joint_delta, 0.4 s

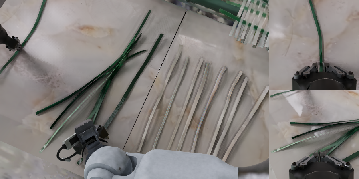R joints -6 76 -82 106 91 -21 50, 281 167 12, 33 44 -83, 80 -60 0, 5. L joints -34 -24 111 -86 -107 32 -9, 432 453 12, 18 -2 -98, -14 -99 -1, 16. Camera 173 -28 956, 27 11 -96, 37 -93 0

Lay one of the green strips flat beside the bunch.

R500500500500500500500501 L455525497450493539463499
